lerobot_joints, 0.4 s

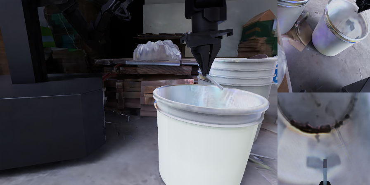R joints -64 59 78 -72 -45 56 56, 444 -422 317, 9 -8 -99, 96 -24 10, 0. L joints 36 -50 -19 134 94 26 -66, 351 145 573, 39 -76 -52, -64 -63 45, 28. Camera 191 -735 352, 24 94 -24, 97 -25 0
{"right_j1.pos": -64.2, "right_j2.pos": 58.7, "right_j3.pos": 78.3, "right_j4.pos": -72.0, "right_j5.pos": -45.4, "right_j6.pos": 56.4, "right_j7.pos": 55.9, "right_grip.pos": 0, "left_j1.pos": 35.7, "left_j2.pos": -50.3, "left_j3.pos": -19.0, "left_j4.pos": 133.6, "left_j5.pos": 94.5, "left_j6.pos": 26.2, "left_j7.pos": -65.9, "left_grip.pos": 28}

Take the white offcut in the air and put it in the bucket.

{"right_j1.pos": -58.9, "right_j2.pos": 55.2, "right_j3.pos": 78.9, "right_j4.pos": -67.2, "right_j5.pos": -36.3, "right_j6.pos": 53.0, "right_j7.pos": 46.7, "right_grip.pos": 0, "left_j1.pos": 35.7, "left_j2.pos": -50.3, "left_j3.pos": -19.0, "left_j4.pos": 133.6, "left_j5.pos": 94.5, "left_j6.pos": 26.2, "left_j7.pos": -65.9, "left_grip.pos": 30}
